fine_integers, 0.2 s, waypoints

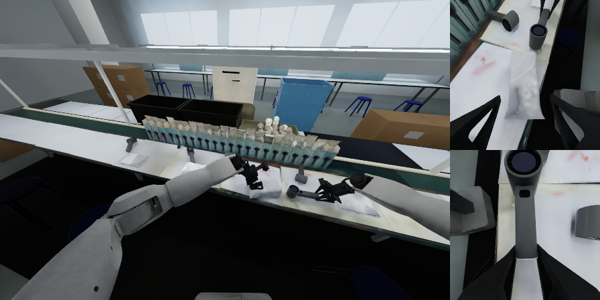R 540 -467 59, 14 52 -84, 97 -26 0, 33. L 594 -133 125, 5 -66 -75, -100 -8 1, 89. Base. Camera 155 61 724, 77 0 -64, 1 -100 1
53976,-46725,5944,-21563,-16599,-6334,3290,59403,-13299,12453,18800,-17276,7060,8882,0,0,0

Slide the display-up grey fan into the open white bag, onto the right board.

53809,-47093,5619,-21574,-16605,-6305,0,59460,-13707,12452,18743,-17285,7098,8882,0,0,0
